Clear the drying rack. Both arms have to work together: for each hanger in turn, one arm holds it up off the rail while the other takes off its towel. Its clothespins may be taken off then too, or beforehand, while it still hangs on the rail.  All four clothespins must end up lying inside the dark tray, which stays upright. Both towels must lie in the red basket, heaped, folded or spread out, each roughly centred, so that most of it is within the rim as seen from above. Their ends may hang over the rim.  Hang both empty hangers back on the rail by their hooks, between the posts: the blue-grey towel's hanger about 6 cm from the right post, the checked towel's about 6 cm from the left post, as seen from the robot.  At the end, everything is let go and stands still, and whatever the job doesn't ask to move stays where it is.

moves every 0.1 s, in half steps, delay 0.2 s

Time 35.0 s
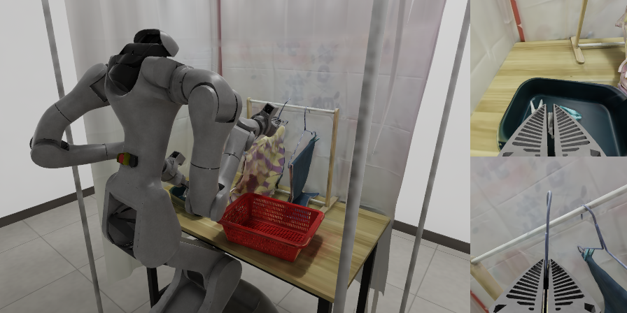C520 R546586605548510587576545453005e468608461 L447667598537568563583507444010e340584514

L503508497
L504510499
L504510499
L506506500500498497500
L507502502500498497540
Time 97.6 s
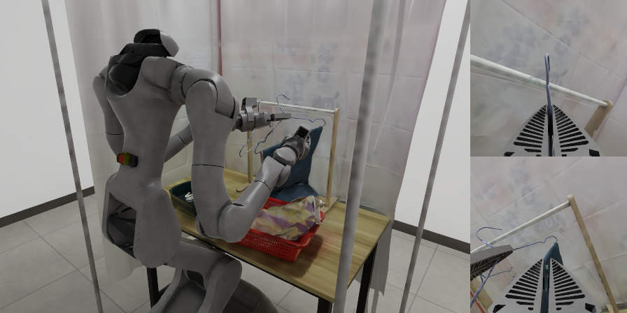C520 R569595573540499592583542464008e480608430 L558583604590502543540458419005e401608548

R456522472495486488500
R444520471496484483500
R439530465495482481500e481476453
R462522477495488488500
R460522487495492488500
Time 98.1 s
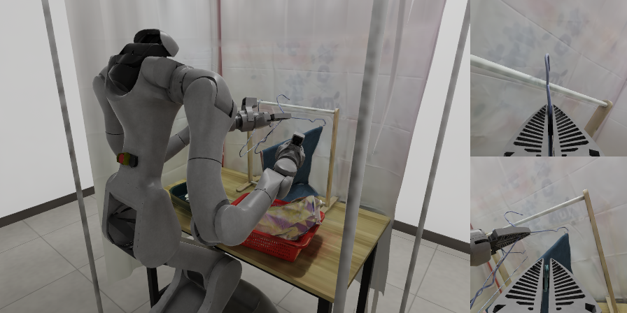C520 R557600565527499596592530475008e479603416 L558583604590502543540458419005e401608548

R444524489495490481500
R426532489493486480500
R448522494494490487500
R446522498496492485500
R432526500496490480500
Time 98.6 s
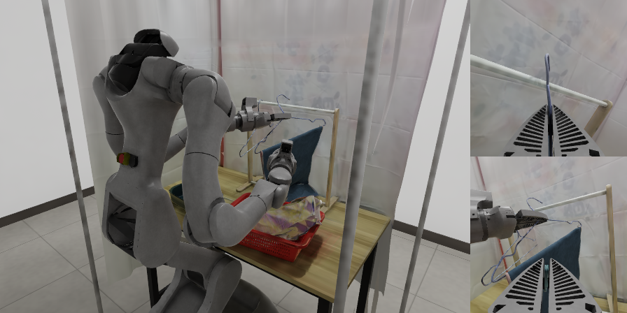C520 R546607560519501598597516481008e476599409 L558583604590502543540458419005e401608548

R424532496495490478500
R446522498496492485500
R446522498497492487500
R435528500495490481500
R425532498493490480500
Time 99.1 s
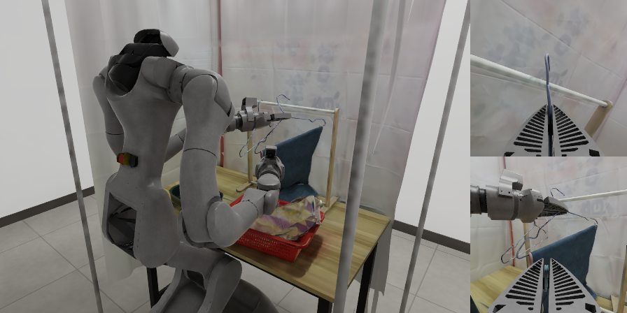C520 R532613560513503599599500487008e473596405 L558583604590502543540458419005e401608548

R448520497496492485500
R446520498496492485500
R433526498496490480500
R424532496495490478500
R448522497497492487500
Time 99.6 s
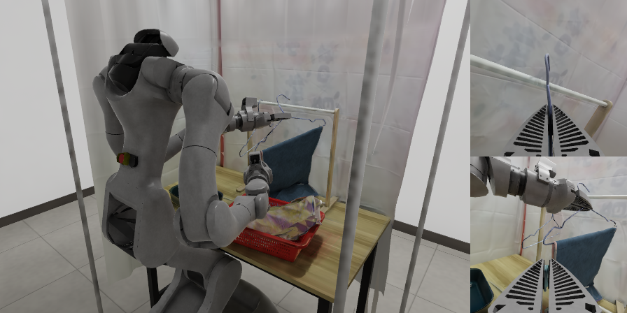C520 R519620559507507600599484495008e471594402 L558583604590502543540458419005e401608548

R446520501495492488500
R433526504493490482500
R423530502492488481500
R449518501495492488500
R450518508494490492500
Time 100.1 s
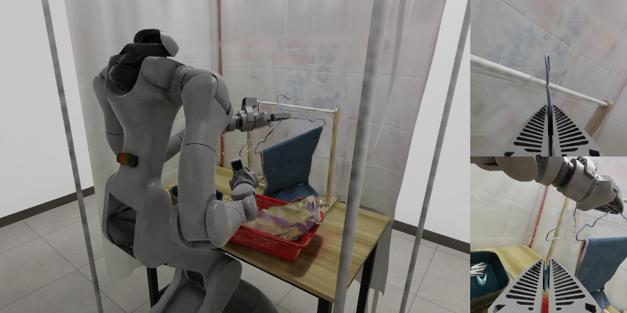C520 R504627559501511599595468503008e469592400 L558583604590502543540458419005e401608548

R436526517489488493500
R427528522486484493500
R454514517492490494500
R457514523490490498500e494512518
R443520532484486500500
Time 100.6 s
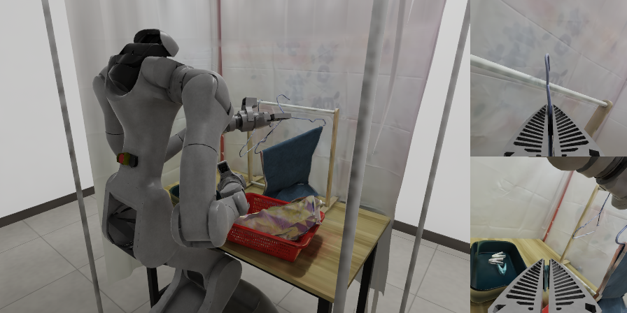C520 R491634561493520598592463514008e469592401 L558583604590502543540458419005e401608548

R437520540483484501500
R460510531490490501500
R462510529488490502500
R446520535484486503500
R441520542481486503500
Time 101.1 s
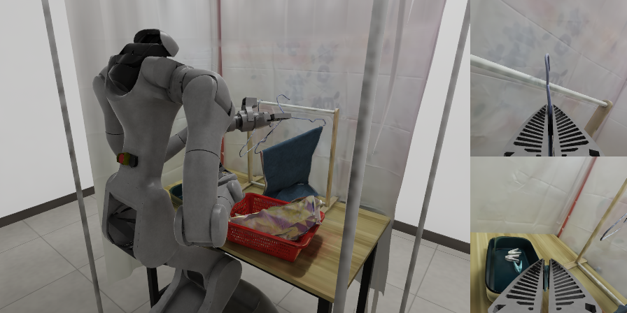C520 R479640567484532593590466528008e469596406 L558583604590502543540458419005e401608548

R465508532488490502500
R467512533490494503500
R453530534487492506500
R447538537485492510500
R459546535487498513500
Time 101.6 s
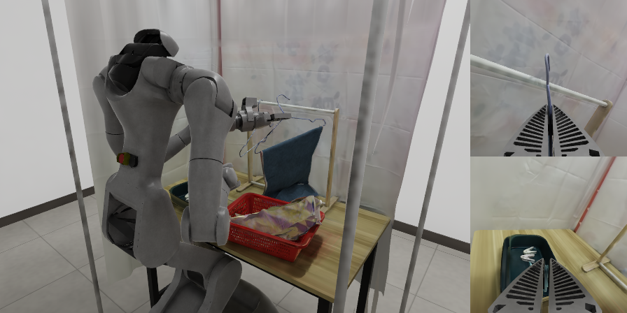C520 R467646574474544586588474540008e470602417 L558583604590502543540458419005e401608548

R465550530490502513500
R467546523492502512500
R476526518495502509500
R482522513498502507500
R485526510498502507500
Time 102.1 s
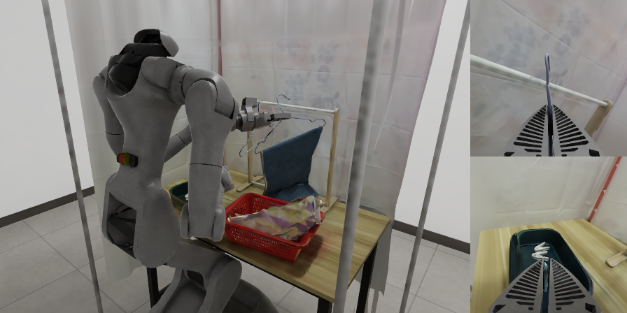C520 R459659580469550581590487542008e467606427 L558583604590502543540458419005e401608548

R484524509500502506500
R488516510500502506500
R488512507
R491508508501502504500
R492504506
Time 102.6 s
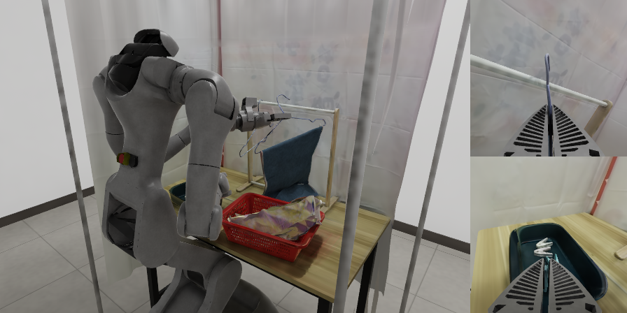C520 R457666581469550580591493540008e465606430 L558583604590502543540458419005e401608548

R495506504
R497508503
R498508504
R498504504
R500498506501500502540
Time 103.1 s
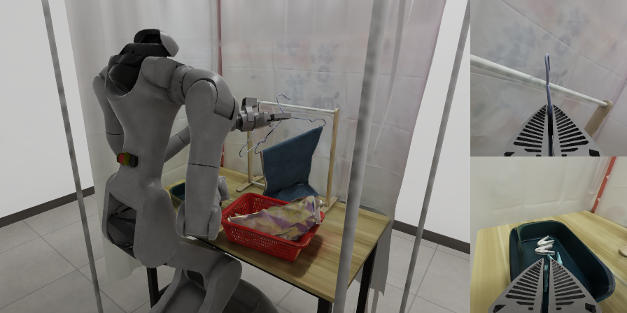C520 R456669582469550581592495539008e465606431 L558583604590502543540458419005e401608548

R500494506501500502540
R501494504502500499529
R501494504502500499508
R501494504
R500496503
